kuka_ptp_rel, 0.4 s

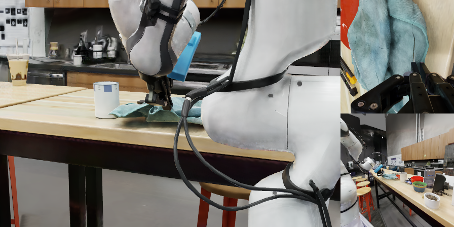R joints -14 -16 42 -143 -41 152 -7, 506 199 65, 59 -23 -78, -73 27 -63, 9. Camera -726 141 272, 98 4 -18, 4 -100 0

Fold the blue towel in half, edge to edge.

PTP_REL {A1 4.84, A2 7.59, A3 -9.00, A4 16.30, A5 18.41, A6 -17.32, A7 -21.60}
GRIP(0.3)
